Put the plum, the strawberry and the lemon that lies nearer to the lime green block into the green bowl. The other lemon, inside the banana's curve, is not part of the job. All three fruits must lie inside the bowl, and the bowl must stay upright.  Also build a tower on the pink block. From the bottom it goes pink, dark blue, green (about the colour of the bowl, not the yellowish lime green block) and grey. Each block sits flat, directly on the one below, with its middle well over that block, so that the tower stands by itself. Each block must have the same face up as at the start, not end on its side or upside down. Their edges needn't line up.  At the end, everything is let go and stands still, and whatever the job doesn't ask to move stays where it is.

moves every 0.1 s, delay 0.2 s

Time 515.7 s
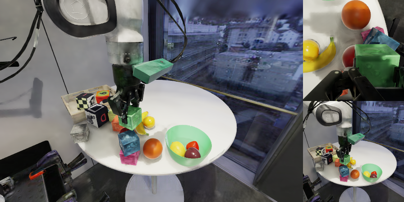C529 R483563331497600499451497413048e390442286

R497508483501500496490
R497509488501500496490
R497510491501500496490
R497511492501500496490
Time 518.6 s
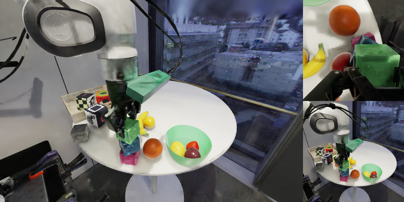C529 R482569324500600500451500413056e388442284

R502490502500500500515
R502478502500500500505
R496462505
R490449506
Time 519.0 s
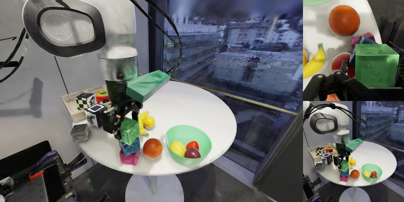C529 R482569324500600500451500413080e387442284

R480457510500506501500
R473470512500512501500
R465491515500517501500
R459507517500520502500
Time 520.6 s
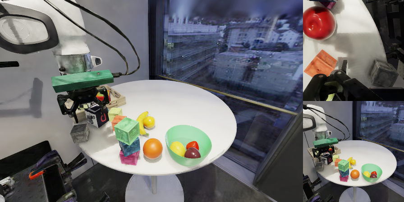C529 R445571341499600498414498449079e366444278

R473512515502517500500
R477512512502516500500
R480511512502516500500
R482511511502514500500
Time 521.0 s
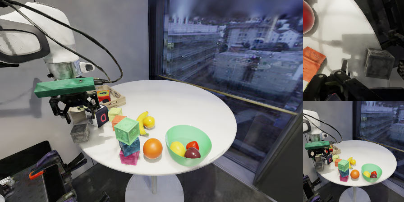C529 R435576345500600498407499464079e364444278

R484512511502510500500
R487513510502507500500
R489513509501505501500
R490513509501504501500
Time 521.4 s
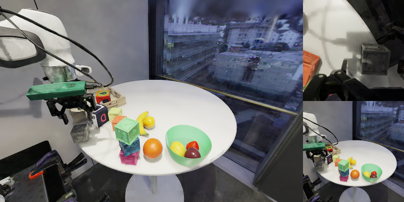C529 R430579347500600499404500473079e363444278

R491513510501504501500
R491513510501504502500
R491513510501504502500
R491512510501504502500
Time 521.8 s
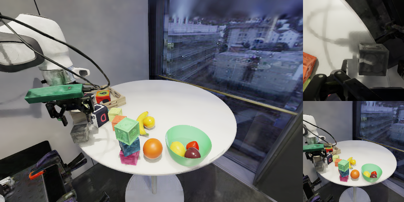C529 R428581347501600499403501474079e364444279

R493510509502504502500
R494508508502503502500
R495506507501503502500
R495505507501503501500
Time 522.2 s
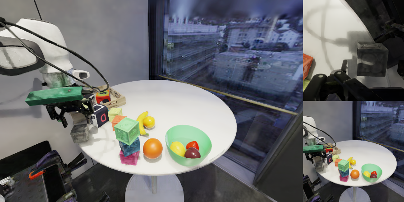C529 R427583348501600499403501475079e365444280

R496504507501503501500
R496504507501503501500
R496504506501503502500
R497503505
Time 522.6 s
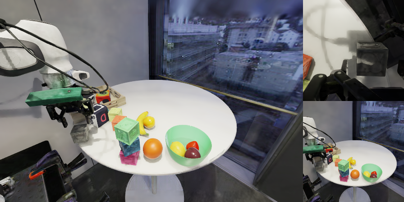C529 R427584348501600499403501475079e366444281

R499501504
R500500503
R501498503
R501498502
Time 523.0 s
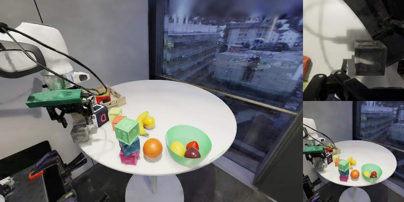C529 R426585349500600500403500478079e367443282

R501498501
hold
hold
hold
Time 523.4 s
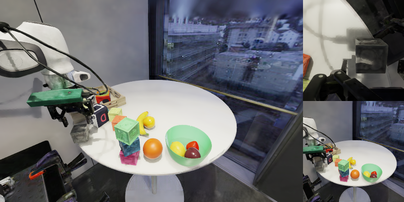C529 R426585350500600500403500478079e368443283

hold
R500510500
R501519501
R501527501
R502532501
R502530497
R501526495
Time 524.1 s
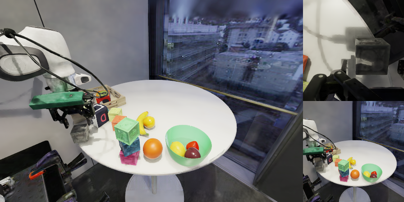C529 R426589351499600501402499478079e372443286

R502517494499498498460
R503510495499498498460
R504505495499498497460
R504502495499499497460
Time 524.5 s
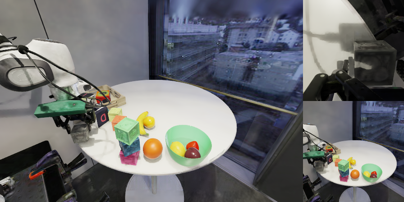C529 R425595351497600500402497478066e379443291

R504501495499499497460
R504501495499499498460
R504501495500499498460
R504501495500499498460
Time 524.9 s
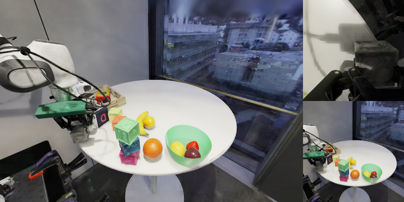C529 R425595351498600500403498478048e380443292

R504501495
R504501495
R504501495
R504501495
R504486495
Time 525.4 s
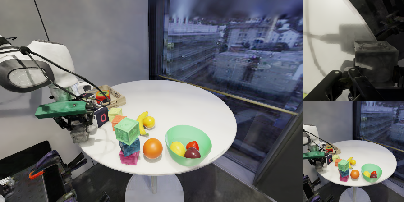C529 R425595351498600500403498477048e379443291

R504471495
R503452495
R501437495
R499446498
R496461499
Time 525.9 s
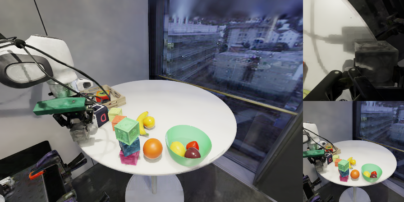C529 R427590350499600499402499478048e374443288

R494478499
R492490498
R492495498500498503490
R492496498500498503490
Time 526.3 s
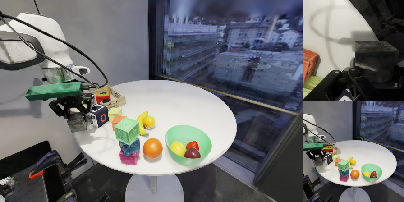C529 R428580350502600500402502478048e364444279

R493496500
R495496501
R497496501
R499498501
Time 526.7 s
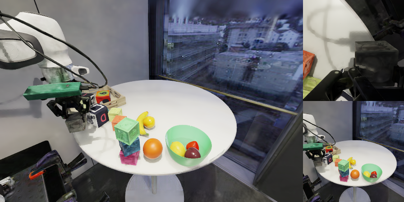C529 R427579349500600499403500477048e363444278

hold
hold
hold
hold
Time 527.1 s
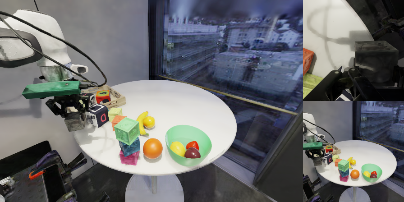C529 R426579350500600500403500477048e362445276

R503487499
R506473498
R514461495
R523453493
R531456489
R538462485
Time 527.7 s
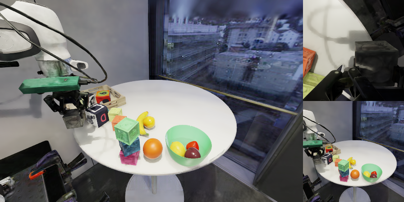C529 R427573349498600500403498477048e359446274

R543470482
R545475481
R547479480
R548481481497500499490
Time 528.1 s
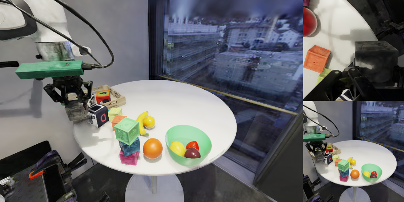C529 R435562345499600502403500477048e355448270

R549483481497500500490
R550485482497500500490
R551486482496500501490
R551487482496500501490
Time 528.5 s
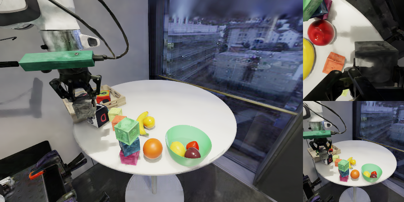C529 R447556340500600503403501477048e356447271

R551487482496500501490
R552487482496500501490
R552488482496500501490
R553488481496500500490
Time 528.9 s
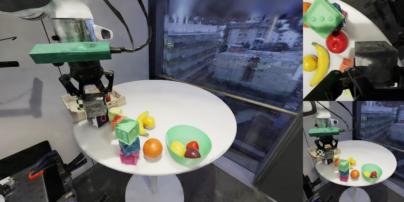C529 R460550334500600503403501477048e362445275

R553491481496500500490
R550493482496499501490
R541497485496499501490
R533506489496500501490
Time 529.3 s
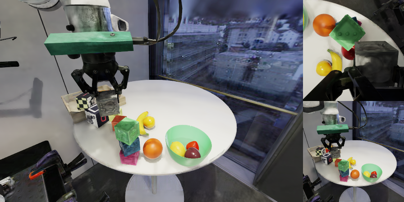C529 R471547330501600504403501477048e368443277

R526514491495500501490
R522518492495500500490
R521517493496500499490
R520515495497500498490
